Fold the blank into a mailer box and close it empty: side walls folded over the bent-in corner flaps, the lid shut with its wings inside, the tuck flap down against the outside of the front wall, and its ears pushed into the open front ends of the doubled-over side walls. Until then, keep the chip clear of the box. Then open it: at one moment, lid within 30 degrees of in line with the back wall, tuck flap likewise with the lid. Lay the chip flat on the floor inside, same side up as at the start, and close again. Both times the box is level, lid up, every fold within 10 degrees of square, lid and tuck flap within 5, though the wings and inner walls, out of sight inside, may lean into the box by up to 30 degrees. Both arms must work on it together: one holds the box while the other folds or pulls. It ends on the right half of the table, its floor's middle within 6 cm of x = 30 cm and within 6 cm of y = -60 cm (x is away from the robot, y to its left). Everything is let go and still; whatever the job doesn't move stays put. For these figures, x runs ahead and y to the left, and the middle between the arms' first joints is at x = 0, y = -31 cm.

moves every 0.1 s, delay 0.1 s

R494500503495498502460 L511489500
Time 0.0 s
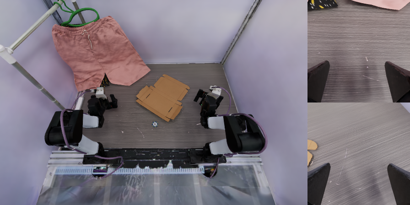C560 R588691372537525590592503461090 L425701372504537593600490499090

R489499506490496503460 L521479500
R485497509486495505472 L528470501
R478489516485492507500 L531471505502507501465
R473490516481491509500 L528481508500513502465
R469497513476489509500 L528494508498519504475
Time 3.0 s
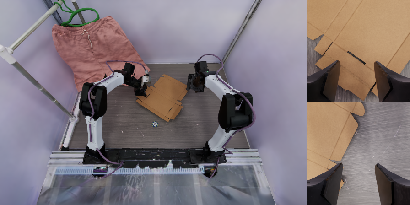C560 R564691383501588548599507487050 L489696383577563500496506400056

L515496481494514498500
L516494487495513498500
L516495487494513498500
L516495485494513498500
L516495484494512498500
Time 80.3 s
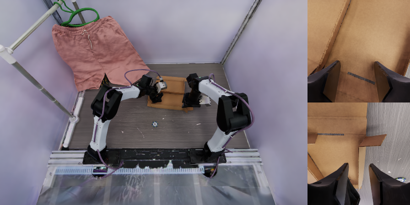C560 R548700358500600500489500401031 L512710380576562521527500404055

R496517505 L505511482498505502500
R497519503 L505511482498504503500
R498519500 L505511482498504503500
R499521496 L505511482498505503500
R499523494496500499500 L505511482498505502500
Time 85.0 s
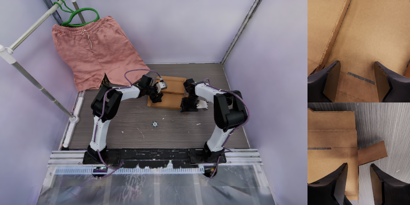C560 R547709355501600497490497401035 L512710380576562521527500404055

R522499500 L505511482498504503500
R521500499 L505511482498505502500
R517500496 L505511482498505502500
R514500494 L505511482498505503500
R513501493 L505511482498504503500
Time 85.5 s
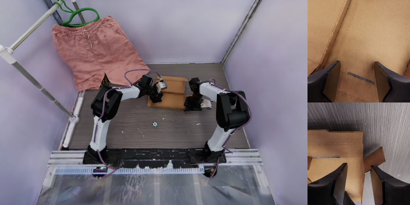C560 R554708357500600498489498401035 L512710380576562521527500404055

R511502492 L505511482498504503500
R509503492500499500485 L505511482498505503500
R508503492500500500485 L505511482498505503500
R507503493500500500489 L505511482498505503500
R507503495 L505511482498505503500
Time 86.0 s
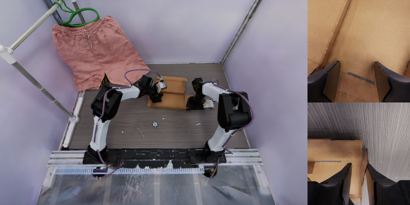C560 R557708356500600497489497401020 L512710380576562521527500404055

R506503495502500500488 L505511482498505502500
R505503495503500500488 L505511482498505503500
R503503495503500500492 L505511482498505503500
R502502498 L505511482498504503500
R502502500 L505511482498505502500
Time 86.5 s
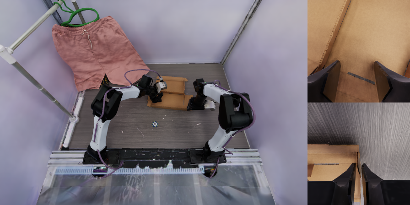C560 R558708355500600498488498401008 L512710380576562521527500404055

R502503499 L505511482498505502500
R502503499 L505511482498505503500
L505511482498504503500
L505511482498504503500
L505511482498505502500
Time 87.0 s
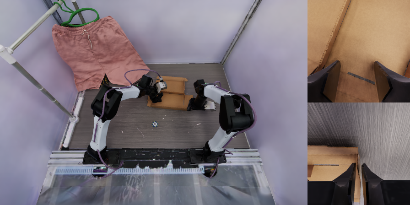C560 R559709355500600500489500401008 L512710380576562521527500404055

L505511482498505503500
L505511482498505503500
L505511482498504503500
L505511482498505502500
R500500498496500500500 L505511482498505502500
R499500497494500500500 L505511482498505503500
R499500499495500500492 L505511482498504503500
R499499501496500500492 L505511482498504503500
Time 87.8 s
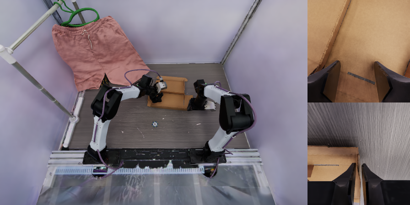C560 R559709354500600499489499401003 L512710380576562521527500404055

R499500503497499500500 L505511482498505502500
R499500502497498500500 L505511482498505502500
R499500503497489500500 L505511482498505503500
R499500505497481500500 L505511482498504503500
R499501506497476500500 L505511482498504503500
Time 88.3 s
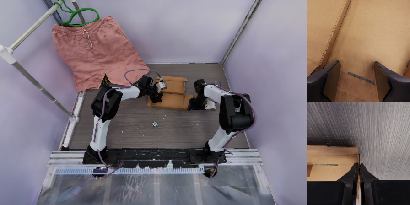C560 R559708355500600499495499400001 L512710380576562521527500404055

R499501507496474500500 L505511482498505503500
R499501507497474500500 L505511482498505502500
R498501507497474500500 L505511482498505502500
R498501507497474500500 L505511482498505503500
R498501507497474500500 L505511482498504503500
